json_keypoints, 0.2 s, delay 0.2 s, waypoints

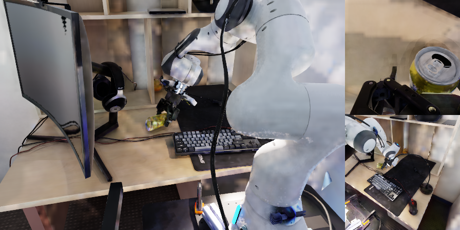R 619 196 18, -21 49 -85, -93 -37 1, 88. Camera -343 291 579, 87 -14 -47, -16 -99 0
{"arm": {"points": [643.7, 136.8, 119.4, 669.0, 216.1, 17.6, 569.0, 175.7, 18.3]}}

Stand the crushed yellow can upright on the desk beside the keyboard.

{"arm": {"points": [649.5, 138.5, 122.6, 669.8, 224.9, 25.5, 571.1, 181.6, 26.1]}}
